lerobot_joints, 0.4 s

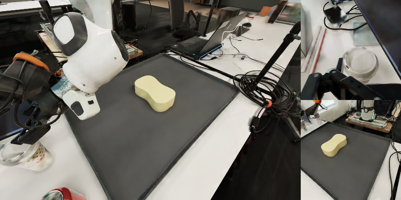R joints -9 48 -25 -84 -51 123 -61, 567 -508 184, -30 -81 -51, -94 35 -1, 89. Camera 923 -371 473, -51 47 -72, 67 74 1
{"j1.pos": -9.1, "j2.pos": 48.0, "j3.pos": -24.6, "j4.pos": -83.9, "j5.pos": -51.1, "j6.pos": 123.4, "j7.pos": -61.3, "grip.pos": 100}

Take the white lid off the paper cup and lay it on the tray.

{"j1.pos": -10.0, "j2.pos": 50.8, "j3.pos": -23.9, "j4.pos": -80.5, "j5.pos": -50.3, "j6.pos": 124.1, "j7.pos": -63.4, "grip.pos": 100}
